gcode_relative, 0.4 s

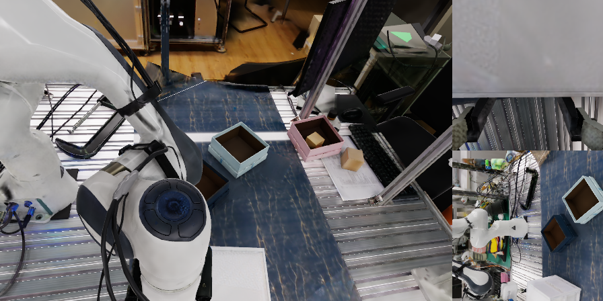R 329 -369 186, 1 0 -100, -14 -99 0, 69. Camera 317 -508 773, 22 63 -74, 97 -17 15

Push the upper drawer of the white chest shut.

G91 G1 X17.3 Y44.2 Z25.2 A0.1 B0.3 C0.2 S63.5
